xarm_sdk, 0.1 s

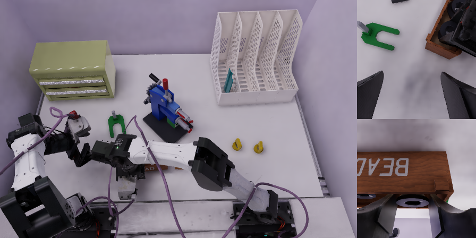R 198 150 51, 17 0 -99, -6 100 -1, 45. L 225 280 136, 42 -74 -53, -87 -49 -1, 87. Camera -165 16 952, 51 -4 -86, -4 -100 2
right.set_servo_cartesian([198.3, 150.4, 51.1, -179.7, 9.7, -176.7])
right.set_gripper_position(437)
left.set_servo_cartesian([224.6, 280.1, 135.7, -179.1, -58.1, -61.6])
left.set_gripper_position(847)

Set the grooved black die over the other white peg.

right.set_servo_cartesian([198.8, 150.7, 56.5, -179.5, 9.8, -176.6])
right.set_gripper_position(188)
left.set_servo_cartesian([224.6, 280.1, 135.8, -178.9, -58.1, -61.7])
left.set_gripper_position(846)
